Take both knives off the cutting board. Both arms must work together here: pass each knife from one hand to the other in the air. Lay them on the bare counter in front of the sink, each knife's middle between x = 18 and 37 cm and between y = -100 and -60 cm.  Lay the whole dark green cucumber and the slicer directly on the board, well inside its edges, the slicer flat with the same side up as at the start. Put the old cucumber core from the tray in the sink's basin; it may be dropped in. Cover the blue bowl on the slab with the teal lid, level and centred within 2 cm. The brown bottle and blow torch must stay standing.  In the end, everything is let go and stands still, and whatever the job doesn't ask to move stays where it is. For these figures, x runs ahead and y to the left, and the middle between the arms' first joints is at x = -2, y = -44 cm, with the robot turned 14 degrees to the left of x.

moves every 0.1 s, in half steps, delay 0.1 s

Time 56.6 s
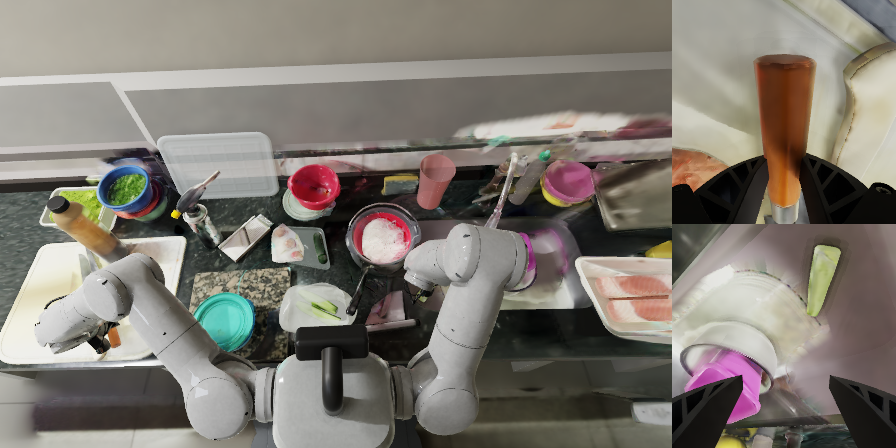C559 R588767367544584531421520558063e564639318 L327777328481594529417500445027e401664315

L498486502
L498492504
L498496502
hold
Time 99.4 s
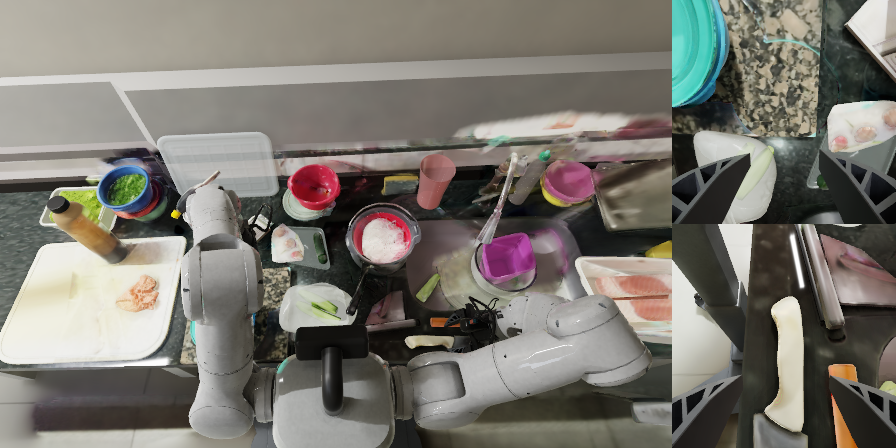C559 R583769315442582500499500600063e602644285 L441739365509600501500499600060e460629303

L485550559515544529500e515522533
L501548564517548527500e515524533
L519548567517552523500e515524533
L535548568515556517500e515526533
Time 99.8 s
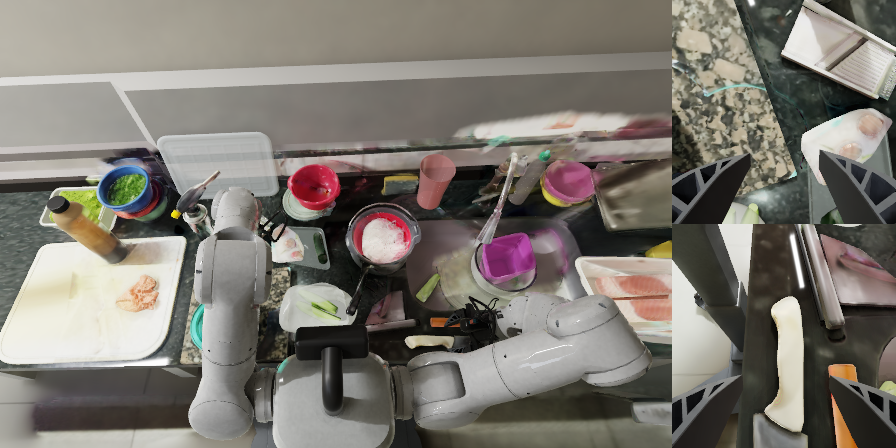C559 R583769315442582500499500600063e602644285 L440748379492599514535489593060e463634309

L553548564514558511500e515528533
L570550555514558507500e515528531
L584550544512558503500e515528529
L593548532510556498500e515528527
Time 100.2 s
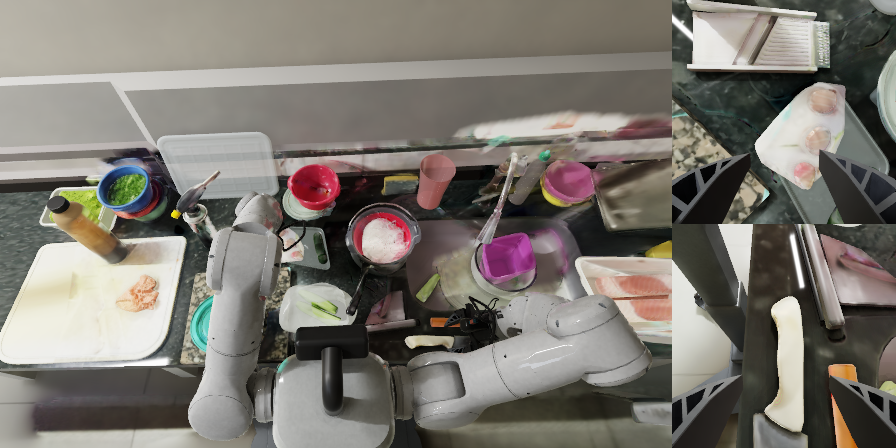C559 R583769315442582500499500600063e602644285 L454757392496596529571483568060e465639315

L597544520506554496500e513526523
L598542506504550494500e511524521
L594538498502544492500e511522519
L580532492500538492500e509520514
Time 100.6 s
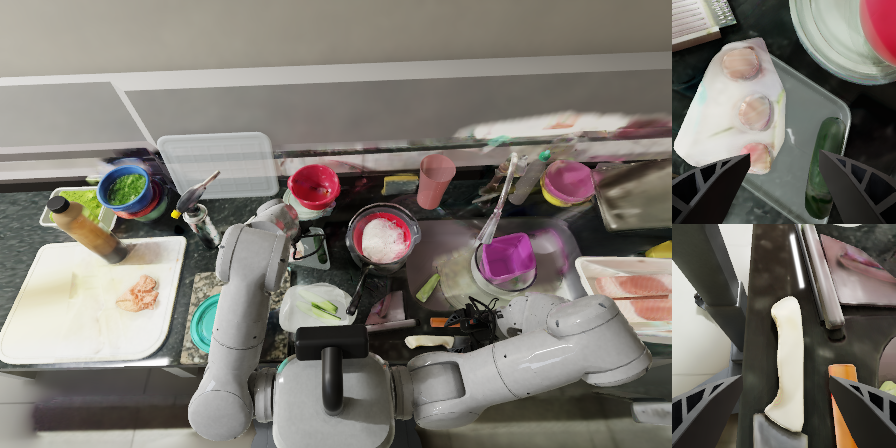C559 R583769315442582500499500600063e602644285 L474765395511594532590476538060e467643319

L567526489500530492500e507516512
L549520488500522494500e506512508
L528512491500514498500e506508504
L510506496e504504502
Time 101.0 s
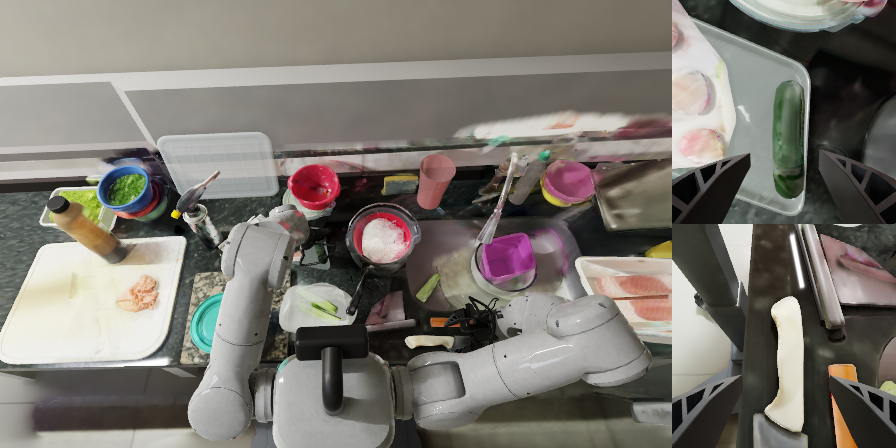C559 R583769315442582500499500600063e602644285 L484769393521593530593472522060e468646321

L504502500
hold
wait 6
L502510502500500500491
L506522504500500500491
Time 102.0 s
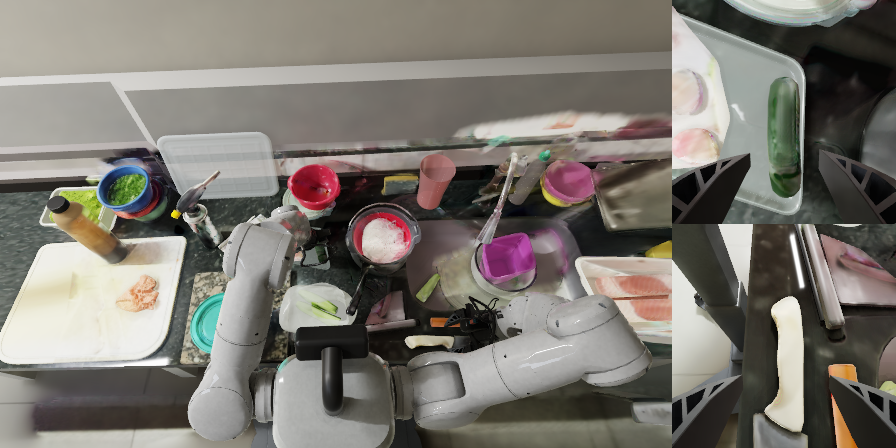C559 R583769315442582500499500600063e602644285 L485769393521593530594472521057e468647323

L510542508500500500495e471528531
L513556513e464540540
L514548509
L510536504
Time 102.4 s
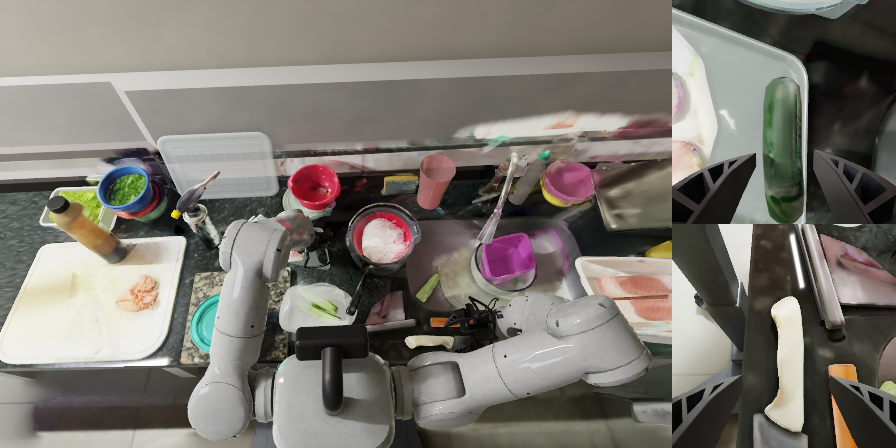C559 R583769315442582500499500600063e602644285 L487778395521593530594473521052e465652327

L504520504
L500510502e475508511
L500504504e469504511
L502504504
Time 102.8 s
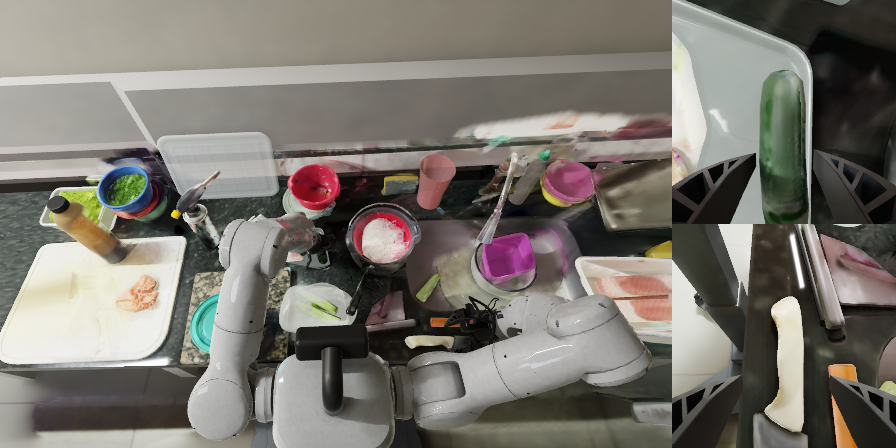C559 R583769315442582500499500600063e602644285 L487781396520593530594473521052e463655330

L500504502
L498504502
L500502502500500500460
L498500502500500500460e488502503
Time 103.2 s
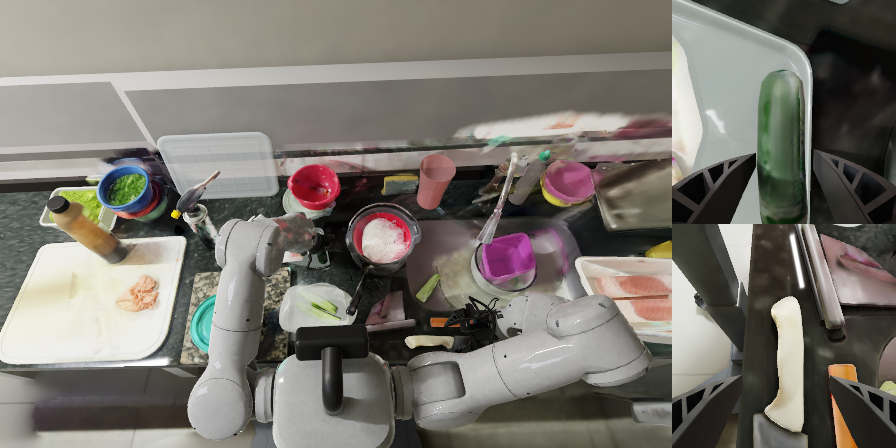C559 R583769315442582500499500600063e602644285 L488782396521593529594473521038e461656331

L498500502500498500462e488500503
L498500502500498498468
L500500502500498498468
L498500502500500500468
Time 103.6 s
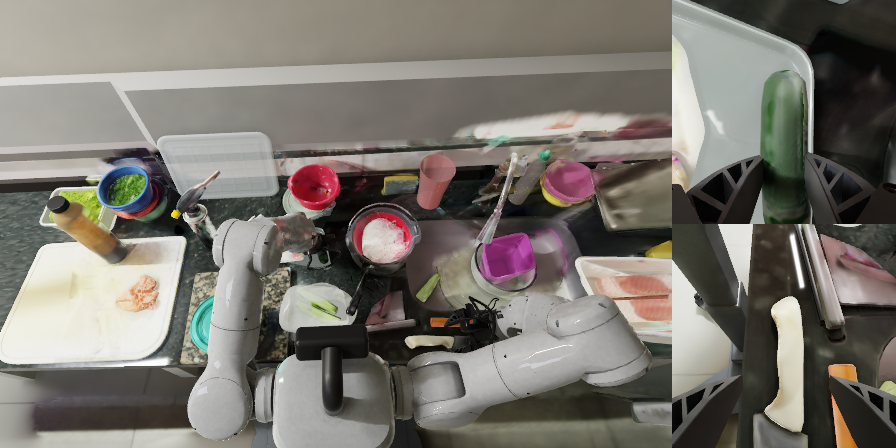C559 R583769315442582500499500600063e602644285 L488782396521593529594472521033e460655331

L496490498
L494480494
L490460490
L491446486
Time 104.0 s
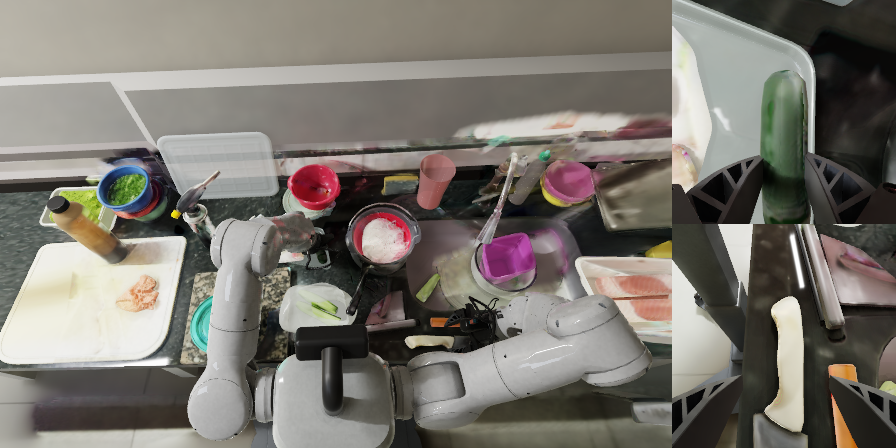C559 R583769315442582500499500600063e602644285 L486779394521594529594473521033e459653329

L492452492
L496464496
L498482496
L500492500
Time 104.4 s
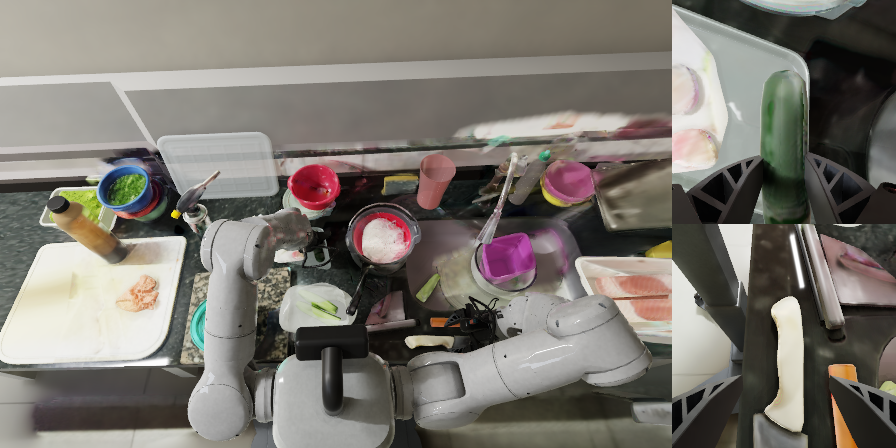C559 R583769315442582500499500600063e602644285 L485772393521593529594473521033e458648326

hold
hold
L474492503500494502490e492492496
L398476505499480512490e475476483
L302454499497462520490e453458466
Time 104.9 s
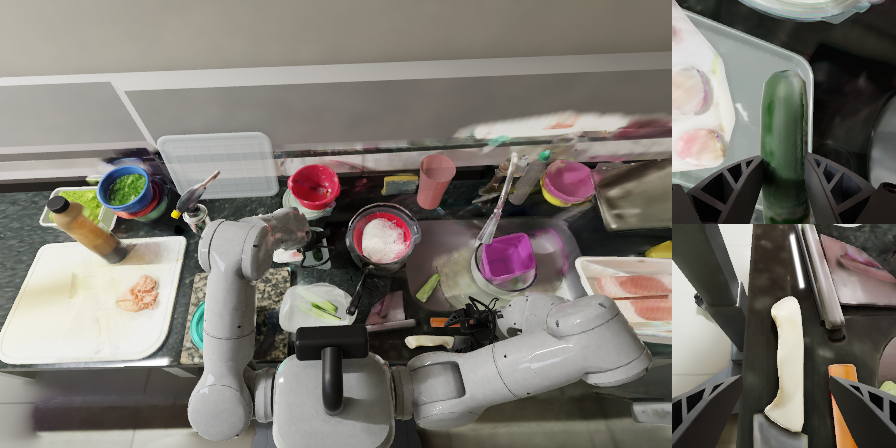C559 R583769315442582500499500600063e602644285 L477770393515594530593476527033e455644323

L239434474493446524490e434444449
L223426436491436522490e425442435
L252432399489434512490e423446427
L301450377486440503490e431456427
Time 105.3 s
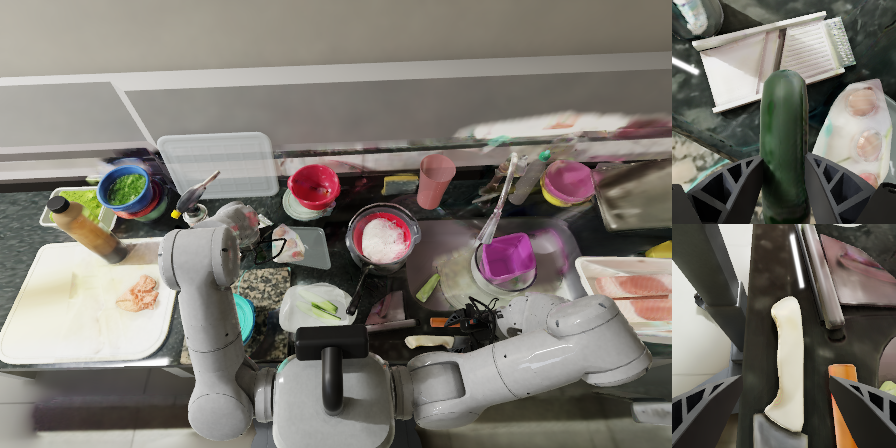C559 R583769315442582500499500600063e602644285 L423758380490597523576493564033e443636313

L363468386488452499490e445470439
L425484425494472498490e464482458
L475494469498488496490e485492481
L496498494
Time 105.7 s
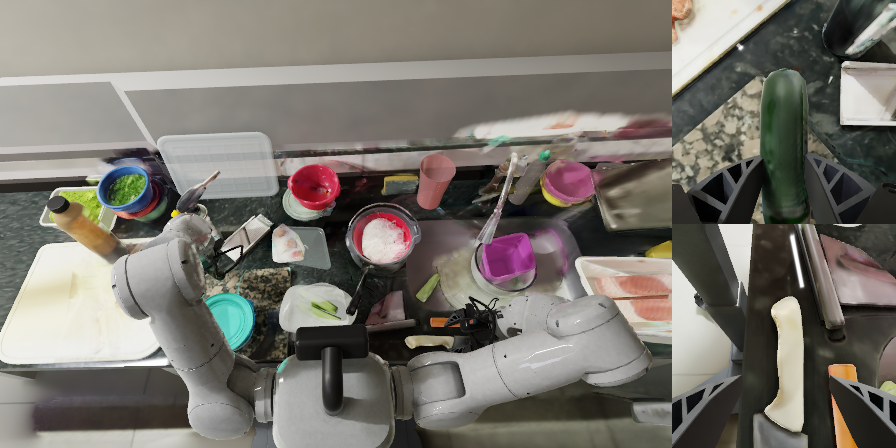C559 R583769315442582500499500600063e602644285 L404754364486598514560497580033e435631304

hold
hold
hold
L482498501504496500490e492500498
L440498501512482497490e464504490
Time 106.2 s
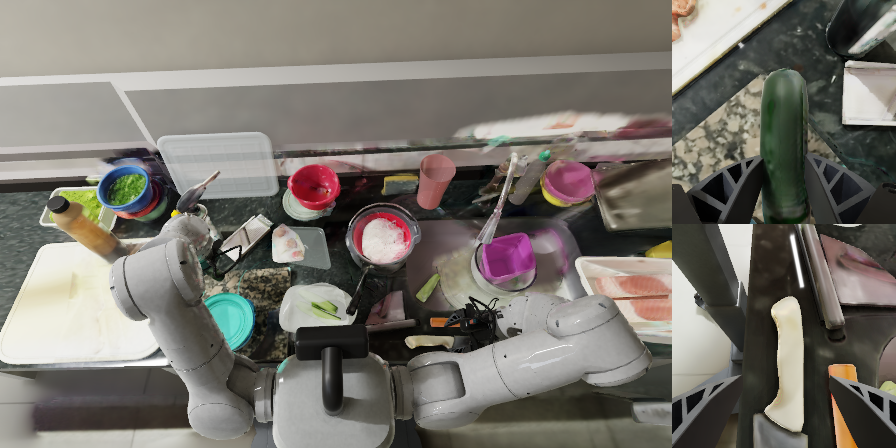C559 R583769315442582500499500600063e602644285 L403754364487598515558496581033e431631303

L382502493520464495490e431512479
L331516468524450493490e403522470
L305536433524442493490e390534461
L303558391520440495490e388544453
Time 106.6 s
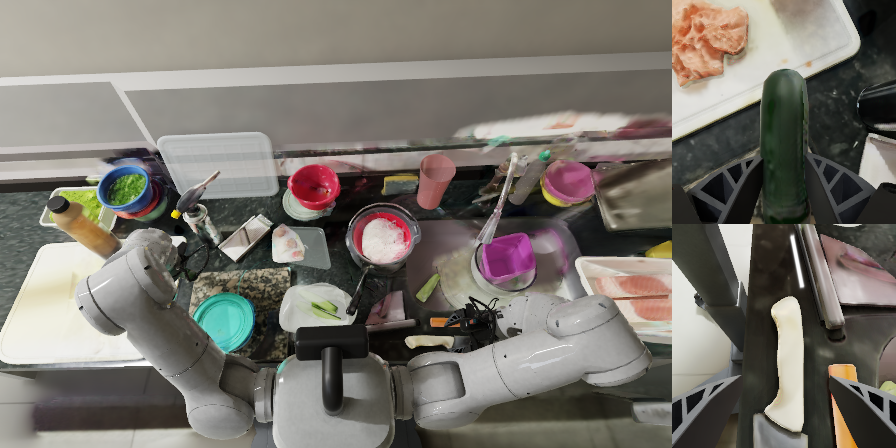C559 R583769315442582500499500600063e602644285 L372756358483595526530480593033e417635298

L324578362514444497490e396552451
L360586354508452498490e412554454
L404576370504464498490e434548463
L448550414500478498490e461532476
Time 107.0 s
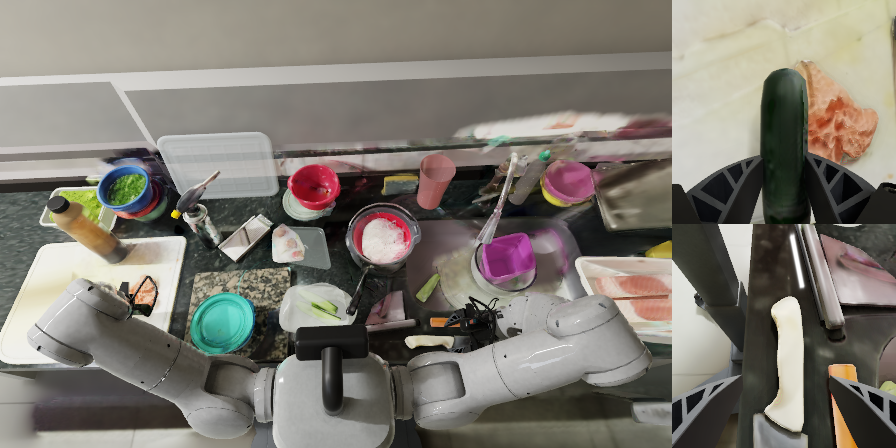C559 R583769315442582500499500600063e602644285 L342772331475593526496472596033e400644290

L482520465500492500490e484514489
L496504498
hold
hold
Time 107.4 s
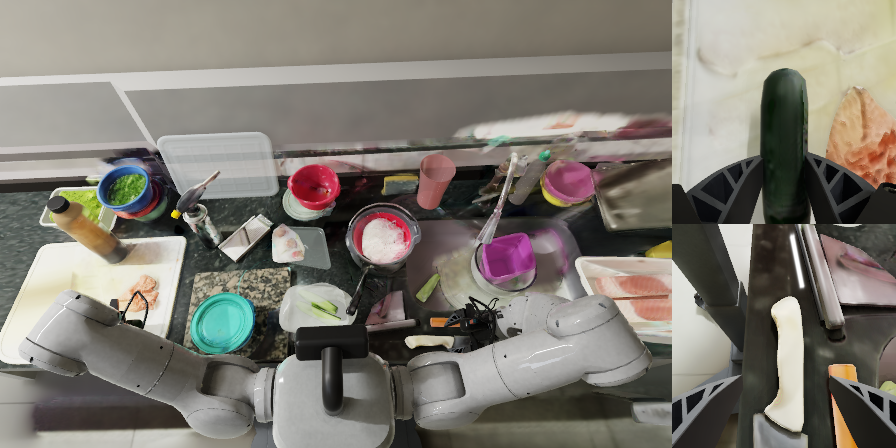C559 R583769315442582500499500600063e602644285 L339774326474593525493472596033e396647288

hold
L500508502
L500518502
L502524500
L502526500
